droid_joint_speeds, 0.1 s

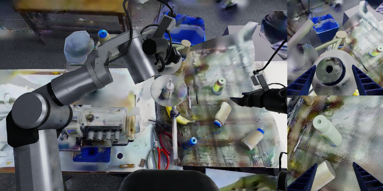R joints -28 -56 -2 -71 -81 74 -120, 474 -396 108, 48 40 -78, 39 -89 -22, 72. L joints -103 40 -66 -78 71 63 50, 569 -55 342, 61 -36 -70, -51 -86 0, 74. Camera 150 -1 938, 36 5 -93, 2 -100 -4

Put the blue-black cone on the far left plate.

[0.04, -0.24, 0.05, -0.04, 0.10, 0.34, 0.98, 0.30, 0.00, 0.01, 0.01, 0.03, 0.06, -0.01, 0.11, 0.68]
